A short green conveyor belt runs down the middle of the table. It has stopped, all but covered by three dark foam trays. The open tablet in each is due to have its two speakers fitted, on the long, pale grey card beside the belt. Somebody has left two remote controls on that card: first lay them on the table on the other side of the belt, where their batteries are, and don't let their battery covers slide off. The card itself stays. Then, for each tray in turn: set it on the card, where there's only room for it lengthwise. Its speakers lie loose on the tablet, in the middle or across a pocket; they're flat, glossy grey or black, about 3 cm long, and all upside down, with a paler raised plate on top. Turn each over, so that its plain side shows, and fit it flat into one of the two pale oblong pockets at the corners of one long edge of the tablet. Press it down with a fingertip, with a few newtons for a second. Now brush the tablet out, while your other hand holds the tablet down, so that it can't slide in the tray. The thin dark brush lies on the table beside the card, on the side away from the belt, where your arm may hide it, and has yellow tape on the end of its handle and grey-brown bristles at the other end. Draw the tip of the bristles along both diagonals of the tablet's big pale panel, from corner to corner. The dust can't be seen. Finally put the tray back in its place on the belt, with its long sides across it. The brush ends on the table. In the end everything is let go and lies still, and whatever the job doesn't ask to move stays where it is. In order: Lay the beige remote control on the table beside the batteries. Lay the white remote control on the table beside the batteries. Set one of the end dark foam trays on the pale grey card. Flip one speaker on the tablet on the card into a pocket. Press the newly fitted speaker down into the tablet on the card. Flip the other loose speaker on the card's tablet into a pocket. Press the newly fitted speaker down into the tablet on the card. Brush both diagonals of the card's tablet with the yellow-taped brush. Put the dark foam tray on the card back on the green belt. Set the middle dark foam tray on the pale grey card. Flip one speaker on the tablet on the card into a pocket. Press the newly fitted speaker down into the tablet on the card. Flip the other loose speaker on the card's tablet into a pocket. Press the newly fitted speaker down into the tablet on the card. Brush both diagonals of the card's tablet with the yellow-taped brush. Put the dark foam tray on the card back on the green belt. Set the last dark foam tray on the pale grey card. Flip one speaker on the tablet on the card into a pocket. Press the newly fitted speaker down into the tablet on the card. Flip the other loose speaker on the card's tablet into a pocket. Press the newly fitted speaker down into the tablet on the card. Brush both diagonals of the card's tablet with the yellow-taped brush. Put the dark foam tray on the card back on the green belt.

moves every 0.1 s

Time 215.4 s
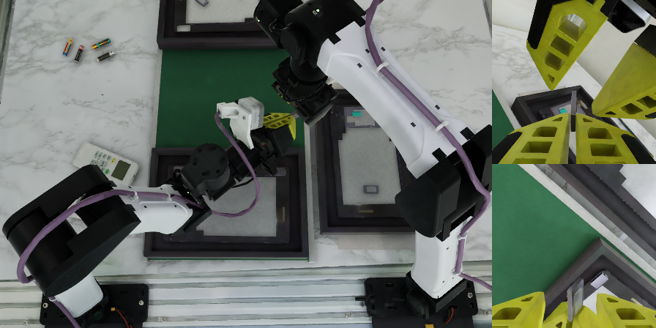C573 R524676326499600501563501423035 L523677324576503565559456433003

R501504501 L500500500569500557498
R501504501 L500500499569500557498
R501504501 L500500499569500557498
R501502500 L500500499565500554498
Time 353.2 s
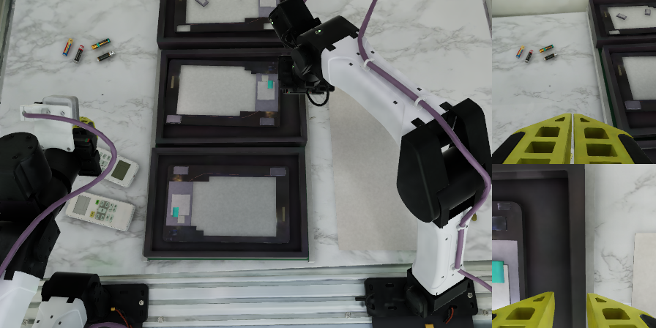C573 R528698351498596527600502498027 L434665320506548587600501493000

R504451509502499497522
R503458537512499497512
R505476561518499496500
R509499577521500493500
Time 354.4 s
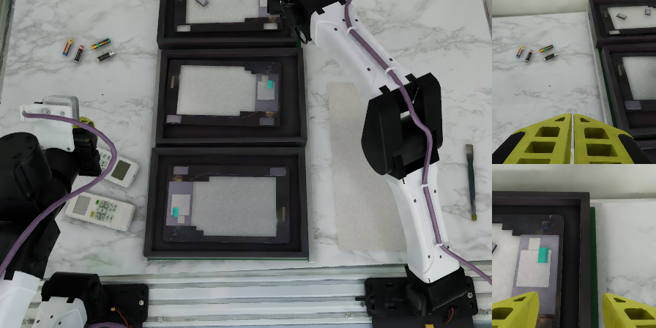C573 R524691400498571570600501502043 L434665320506548587600501493000

R508504516507502498500
R509501513506502498500
R509503511504502498500
R509504510504502498500
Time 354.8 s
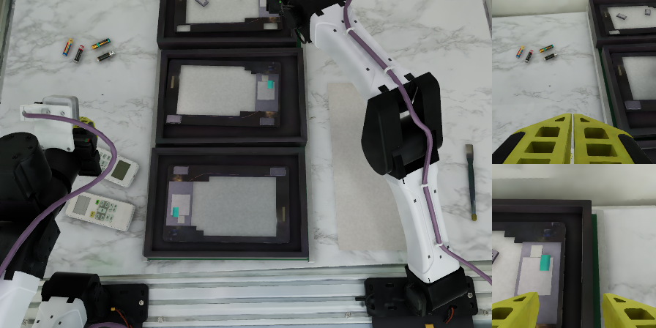C573 R524691402497568573600502502043 L434665320506548587600501493000

R510505509503502497500
R509506508502502498500
R507508505
R504507502
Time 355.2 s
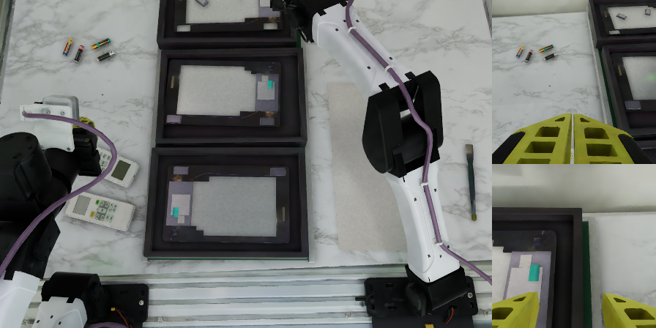C573 R526691405500566575600500500043 L434665320506548587600501493000

R500504500
R498501499
R498500499
R498500499
R498500499
R498500499
hold
R501507505
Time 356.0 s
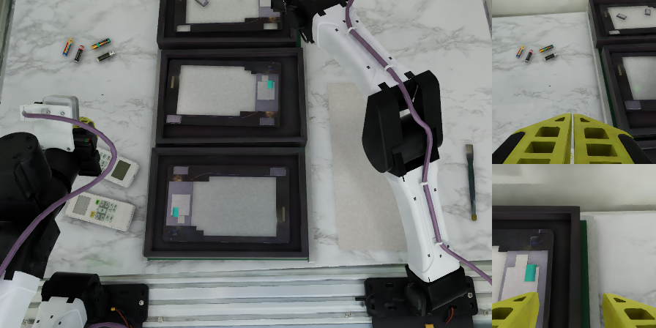C573 R526692405500567575600500500043 L434665320506548587600501493000

R502514510
R502519512
R502515512
R502501511503500501500
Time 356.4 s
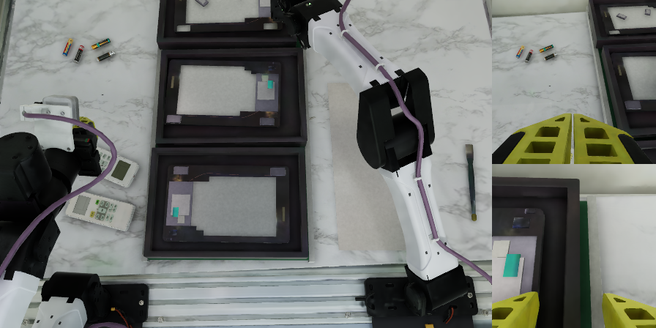C573 R527702406502570572600498500043 L434665320506548587600501493000

R500493510505500502500
R499494509505500502500
R500498507503500502500
R501503504502500501487
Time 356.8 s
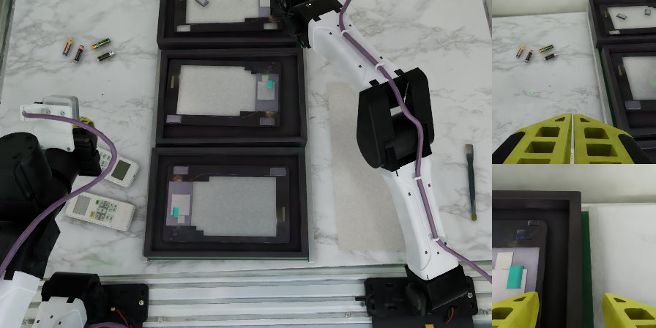C573 R526701408501567575600499500041 L434665320506548587600501493000

R502508501501500501487
R503510499500500500492
R503508498
R503506498
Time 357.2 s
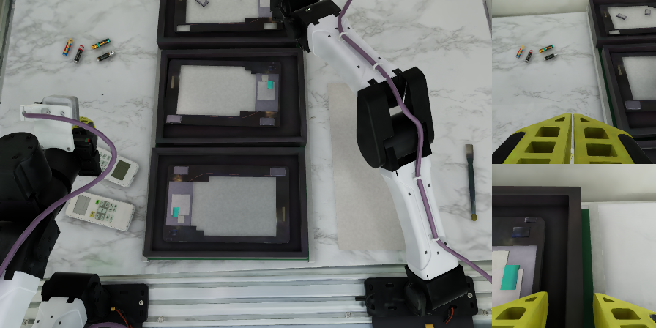C573 R527703408501565576600500499031 L434665320506548587600501493000

R503506497499500500486
R503506496498499500486
R503505495497499500493
R504504495497499499500
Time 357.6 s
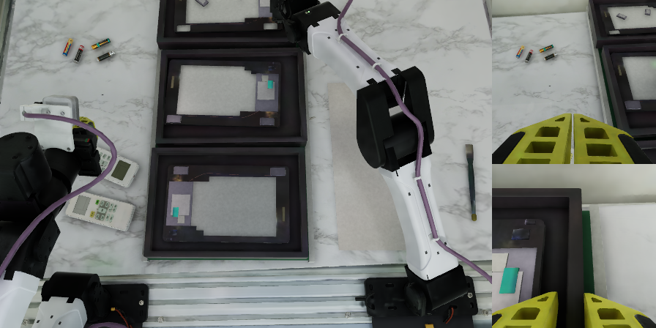C573 R526703408500564577600500499017 L434665320506548587600501493000

R504504495496499499500
R504504494496499499500
R504504494496499499500
R503504494496499500500
R503504495496499500500
R503504495497499499500
R503504495497500499500
R503503495497500499500
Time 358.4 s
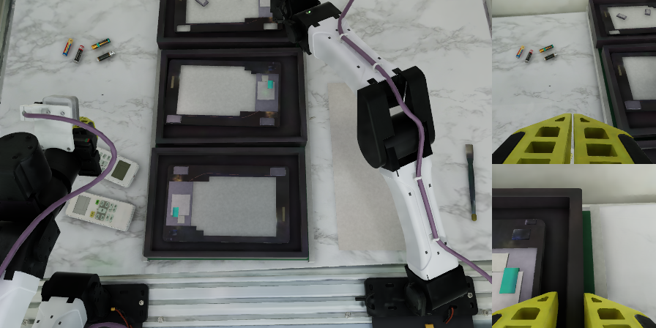C573 R526703408500564577600501500017 L434665320506548587600501493000

R503504495496500499500
R503503495497500499500
R503503495497500499500
R503503495497500499500
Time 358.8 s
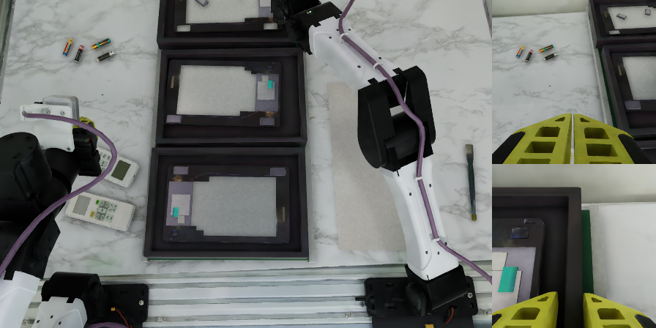C573 R527704408499564576600501500017 L434665320506548587600501493000

R502502496
R501502496
R501502497498500499483
R501502497498500499483
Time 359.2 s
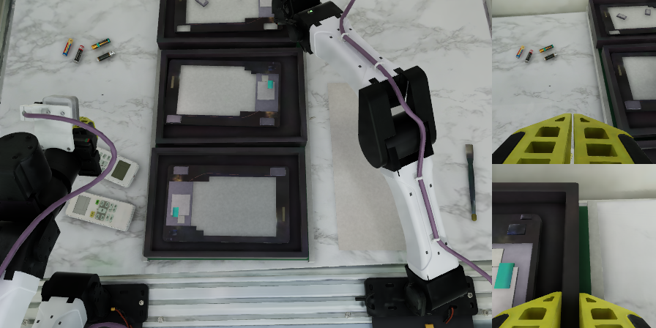C573 R527704408500566576600500500011 L434665320506548587600501493000

R500500499499500499490
R500500499499500499490
R500500499499500499490
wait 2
R501496503500500502490
R503491509500500504490
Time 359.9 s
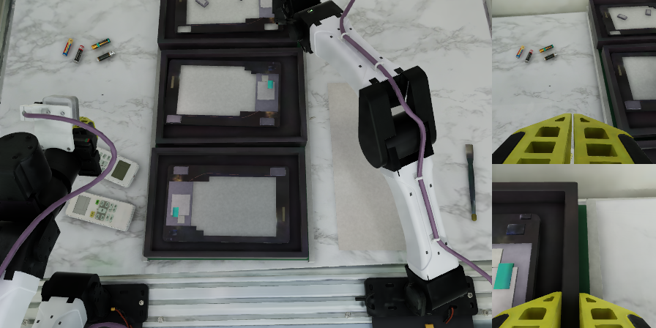C573 R528704407500567575600500500011 L434665320506548587600501493000

R503484510500500505490
R503477513502500507490
R500469515505500507490
R497458517508500507490
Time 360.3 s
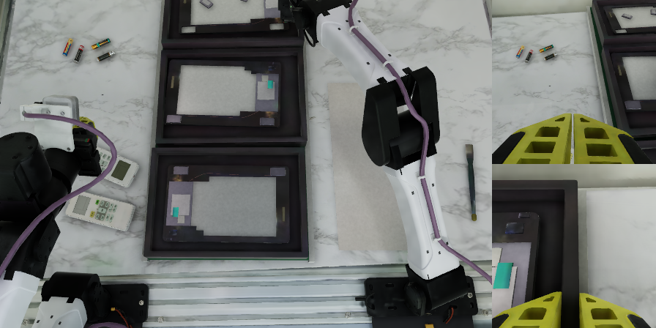C573 R531702405500573568600500500011 L434665320506548587600501493000

R495453519510501507490
R492450522512501508490
R489455525514501509490
R487458526516500510490
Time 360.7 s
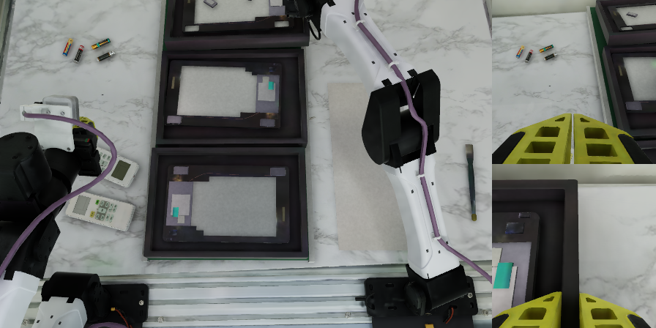C573 R533698403502577564600497500011 L434665320506548587600501493000

R486461527517500510490
R485462527518500511490
R486462527518500511490
R486462527518500511490
R486462527518501510490
R487463527518501510490
R487463527517501510490
R487463527517501510490
R487464526517501509490
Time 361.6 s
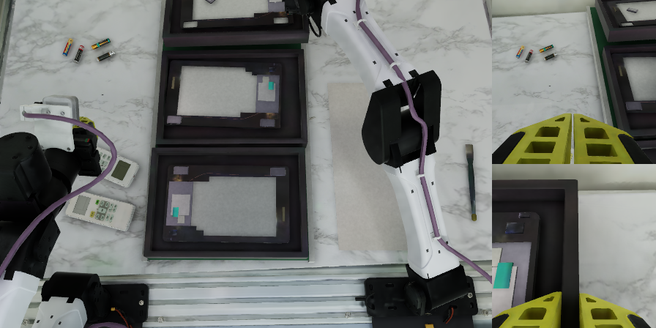C573 R532695405500575566600499500011 L434665320506548587600501493000

R489471523515501508490
R492479519513501506490
R494482517511501505490
R495484514510501504490
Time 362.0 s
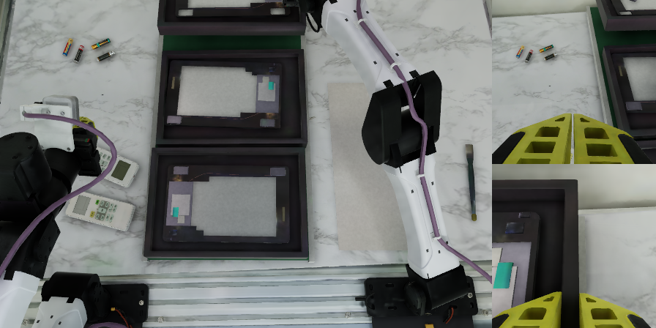C573 R530692408498571571600504500011 L434665320506548587600501493000

R496488511507501503490
R498491507505501502490
R499495504503500501490
R499497502
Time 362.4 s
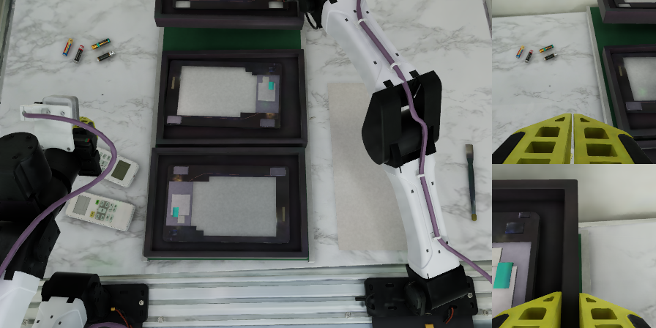C573 R529690410496567574600506500011 L434665320506548587600501493000

hold
hold
R501502498
R501502498
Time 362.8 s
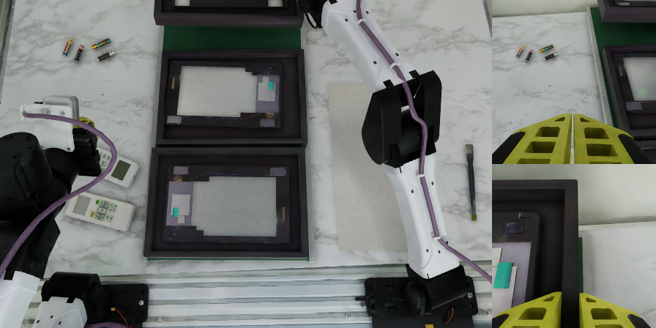C573 R529690411496567575600506500011 L434665320506548587600501493000

hold
hold
hold
R513491497500498499490
R524484495500497500490
